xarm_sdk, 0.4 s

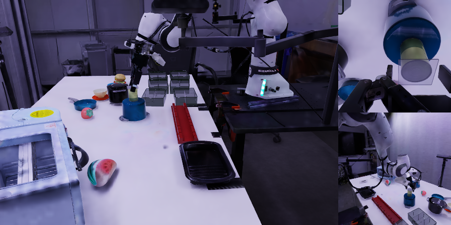R 613 63 141, 31 5 -95, -16 99 0, 70. Camera 500 1313 534, -4 -92 -38, -100 5 0
arm.set_servo_cartesian([612.8, 62.6, 141.3, 179.7, 18.3, -170.9])
arm.set_gripper_position(680)

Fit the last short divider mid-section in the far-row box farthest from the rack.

arm.set_servo_cartesian([581.2, 56.2, 148.4, 180.2, 39.2, -170.2])
arm.set_gripper_position(678)
